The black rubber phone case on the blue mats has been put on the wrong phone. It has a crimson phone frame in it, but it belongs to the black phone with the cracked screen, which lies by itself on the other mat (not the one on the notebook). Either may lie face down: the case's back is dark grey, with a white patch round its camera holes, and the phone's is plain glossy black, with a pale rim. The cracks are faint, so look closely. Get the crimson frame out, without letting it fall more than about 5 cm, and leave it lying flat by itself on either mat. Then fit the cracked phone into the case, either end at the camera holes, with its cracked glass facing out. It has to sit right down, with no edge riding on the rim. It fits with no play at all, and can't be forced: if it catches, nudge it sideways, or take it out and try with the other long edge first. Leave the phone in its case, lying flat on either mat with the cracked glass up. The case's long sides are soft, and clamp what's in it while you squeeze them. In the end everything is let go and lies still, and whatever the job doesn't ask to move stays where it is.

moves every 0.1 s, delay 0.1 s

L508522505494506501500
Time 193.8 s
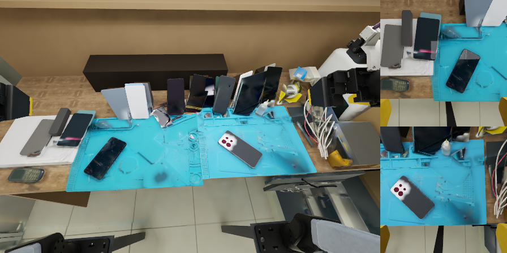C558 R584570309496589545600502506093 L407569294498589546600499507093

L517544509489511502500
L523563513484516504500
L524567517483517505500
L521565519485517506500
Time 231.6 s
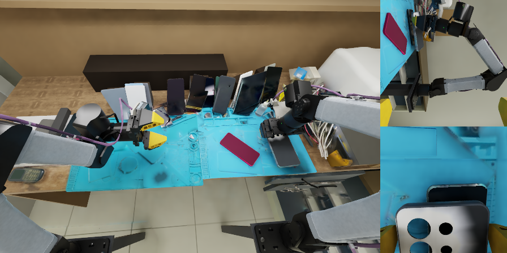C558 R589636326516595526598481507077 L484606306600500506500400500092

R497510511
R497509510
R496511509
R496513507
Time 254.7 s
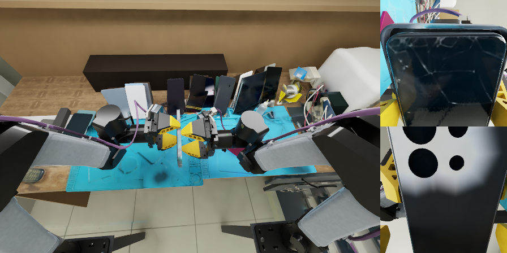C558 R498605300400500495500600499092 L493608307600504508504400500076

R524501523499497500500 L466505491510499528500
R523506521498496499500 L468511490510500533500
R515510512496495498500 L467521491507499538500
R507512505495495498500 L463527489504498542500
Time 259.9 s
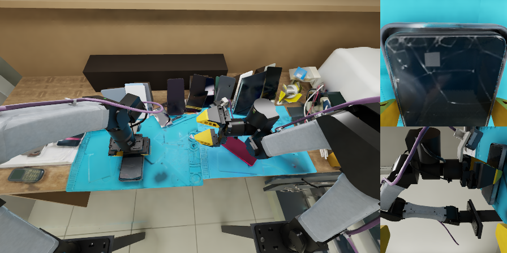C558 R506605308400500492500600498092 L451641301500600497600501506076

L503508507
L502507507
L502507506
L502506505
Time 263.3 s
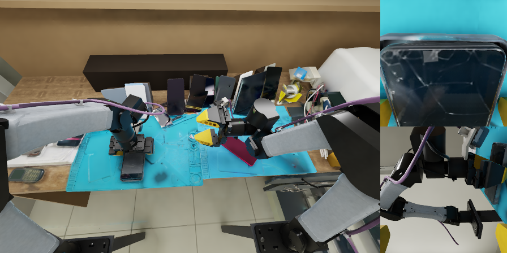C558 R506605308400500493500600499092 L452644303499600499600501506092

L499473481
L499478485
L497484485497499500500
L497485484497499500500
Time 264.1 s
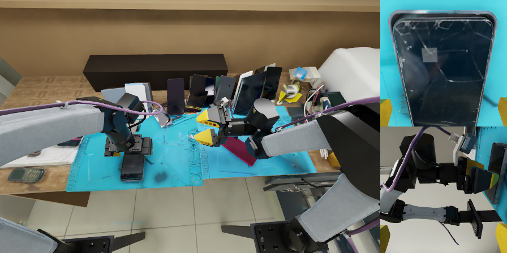C558 R506605308400500493500600499092 L452637299500600500600500506092

L500499496
hold
hold
L501500502
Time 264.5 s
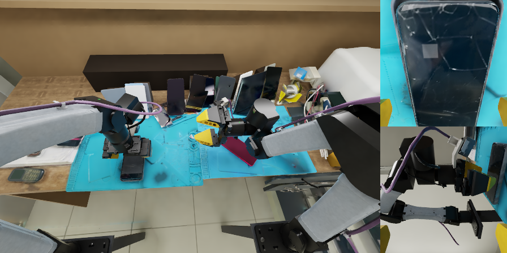C558 R506605308400500493500600499092 L451637297500600498600500506092

L501500502
L501500502
L501500503
L501500502
L501500502
L501500502
L501500502
L501500503501500500494
L501501504502500500494
L501502504502500500487
L501502505502500500487
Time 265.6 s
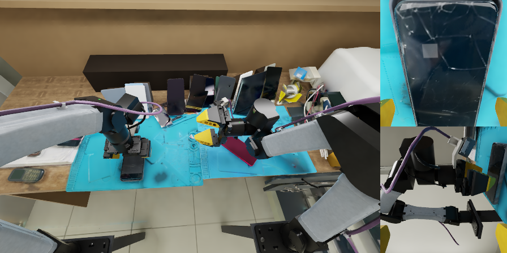C558 R506605308400500493500600499092 L452637297500600497600500506084

L500505505502500500487
L500509505502500500487
L500510505502500500487
L500513503501500501487
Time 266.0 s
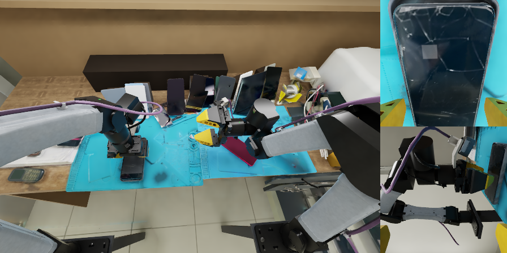C558 R506605308400500493500600499092 L452637298500600499600500506064

L499516501500500501487
L498518499499500501489
L497517498499500502494
L497515498
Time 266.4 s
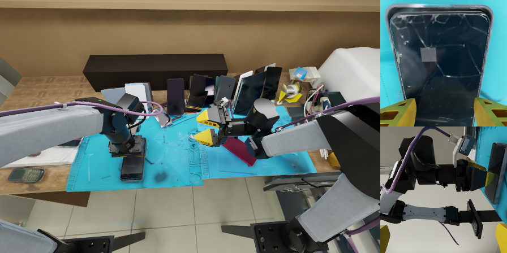C558 R506605308400500493500600499092 L453638299501600501600499506047

L497514498
L498514498
L497514498
L497514497
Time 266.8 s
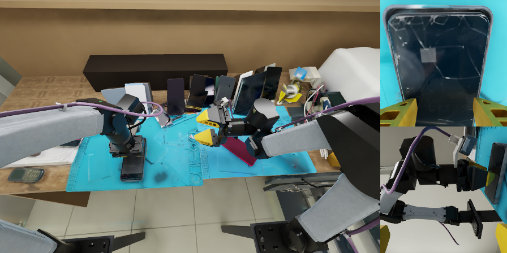C558 R506605308400500493500600499092 L453638299501600501600499505046

L497511498
L498506500
L498505499
L497505499
L497505498
L497505498
L497505498
L497505498
L497505498
L497505498
L497505498
L497494498
L497483498
L498473500
L498463502
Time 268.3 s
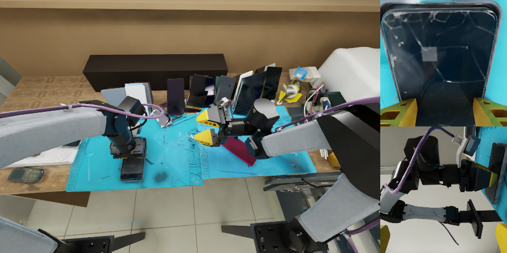C558 R506605308400500493500600499093 L452640298500600499600500506046

L498454508
L498449511
L496447513
L495447513
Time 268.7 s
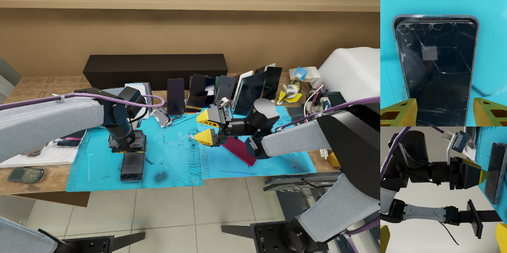C558 R506605308400500493500600499093 L454630302501600500600499506046

L493460507499500501540
L491475500497500501540
L490487493496501502528
L491489494497501502508
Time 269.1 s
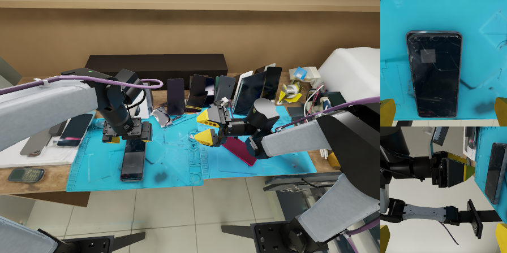C558 R506605308400500493500600499093 L454623305501600501600499507087

L493488498
L494488499
L495488500
L497490501
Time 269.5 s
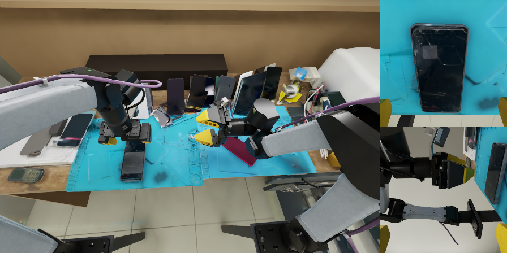C558 R506605308400500493500600499093 L453622304500600499600500507092

L498493500
L499495500
L500496501
L500496502
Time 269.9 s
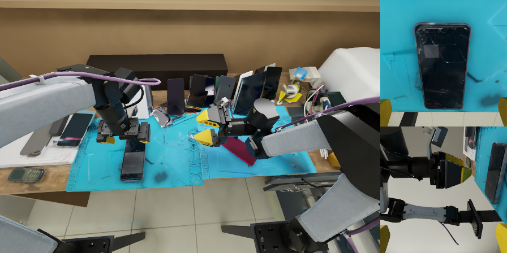C558 R506605308400500493500600499093 L452621304499600498600501505092

L501496502
L501496502
L501497501
L501497501
L501498501
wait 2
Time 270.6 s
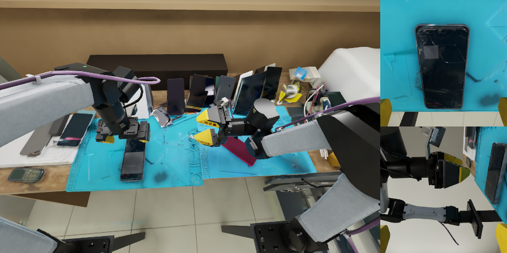C558 R506605308400500493500600499093 L452620304500600499600501505092

hold
hold
hold
hold
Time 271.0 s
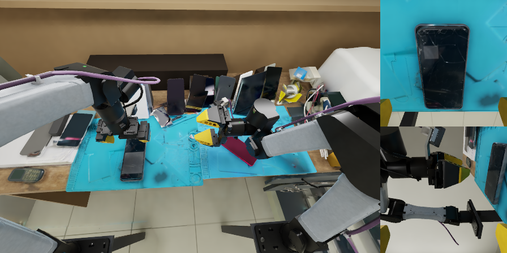C558 R506605308400500493500600499093 L452620304500600499600501505092

hold
hold
hold
hold
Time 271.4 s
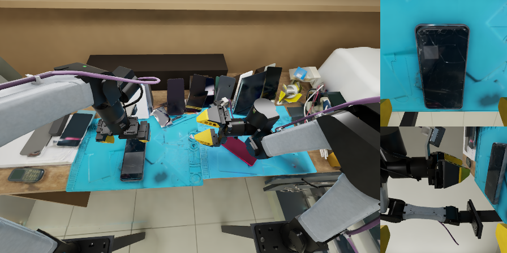C558 R506605308400500493500600499093 L452620304500600499600501505092

hold
hold
hold
hold
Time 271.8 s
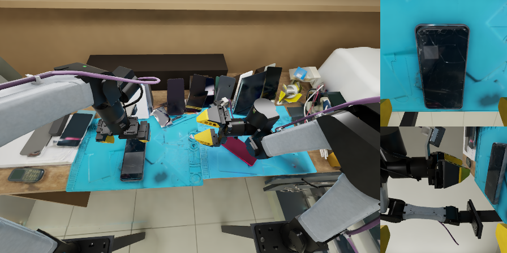C558 R506605308400500493500600499093 L452620304500600499600501505092

done
